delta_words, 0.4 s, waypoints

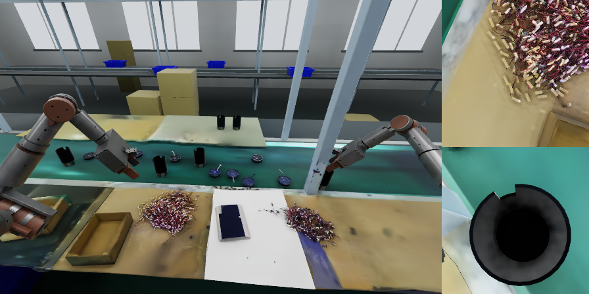R 500 499 656, -45 85 28, 62 7 78, 72. L -319 416 523, 39 91 15, 36 0 -93, 72. Base. Camera 618, 0 52 85, 100 0 0

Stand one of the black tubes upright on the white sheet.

R left 9 down 46 away 4 tipaway 3 cw 1 tipright 1 L right 0 tipaway 0 B500500500
